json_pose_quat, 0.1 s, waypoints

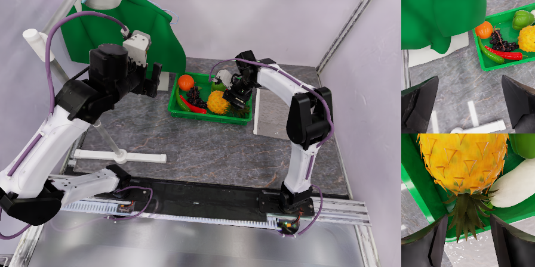R 398 -115 101, 22 29 -93, 94 -31 12, 58. L 272 214 352, 90 -16 -40, -24 -96 -15, 84. Camera -184 13 837, 49 2 -87, 8 -100 2
{"right": {"position": [0.398, -0.115, 0.101], "rotation": [0.053, -0.791, -0.583, -0.177], "gripper": 0.058}, "left": {"position": [0.272, 0.214, 0.352], "rotation": [0.002, 0.826, -0.141, 0.546], "gripper": 0.084}}

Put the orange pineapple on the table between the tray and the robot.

{"right": {"position": [0.399, -0.115, 0.074], "rotation": [0.054, -0.793, -0.582, -0.170], "gripper": 0.057}, "left": {"position": [0.271, 0.214, 0.352], "rotation": [0.002, 0.826, -0.143, 0.546]}}
